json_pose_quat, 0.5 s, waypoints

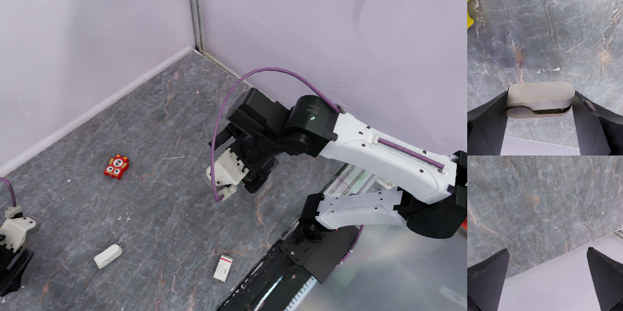R 227 -255 216, 47 19 -86, 87 2 48, 84. L 444 303 53, 8 -8 -99, -95 -31 -5, 64. Camera -1 8 805, 34 -36 -87, -72 -70 1
{"right": {"position": [0.227, -0.255, 0.216], "rotation": [0.111, 0.657, 0.706, 0.240], "gripper": 0.084}, "left": {"position": [0.444, 0.303, 0.053], "rotation": [0.009, 0.807, -0.588, 0.057], "gripper": 0.064}}

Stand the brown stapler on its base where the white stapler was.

{"right": {"position": [0.227, -0.254, 0.216], "gripper": 0.085}, "left": {"position": [0.434, 0.209, 0.092], "rotation": [0.027, 0.833, -0.507, 0.219], "gripper": 0.054}}
